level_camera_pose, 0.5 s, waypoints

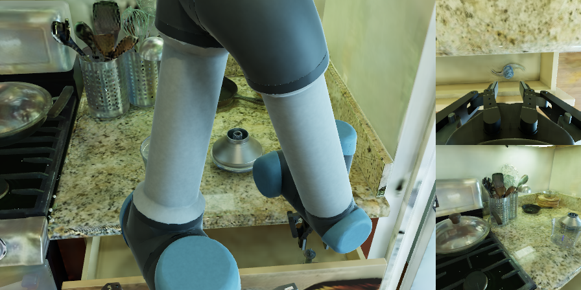R 210 785 700, -1 100 2, 100 0 5, 42. Camera 763, 0 60 80, 100 0 0
R553696425499600502600500505042

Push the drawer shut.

R557692416499599510600500507042
